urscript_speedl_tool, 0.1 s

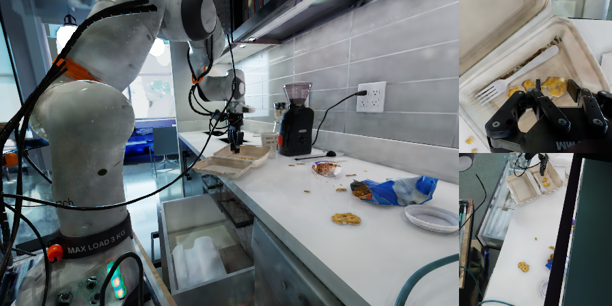R 16 217 1016, -4 100 1, -36 -3 93, 46. Camera 269, -1 22 98, 100 4 0

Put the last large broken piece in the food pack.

speedl(in_tool([-0.002, 0.002, 0.019, 0.00, 0.00, 0.00]), a=5)
rq_move(116)
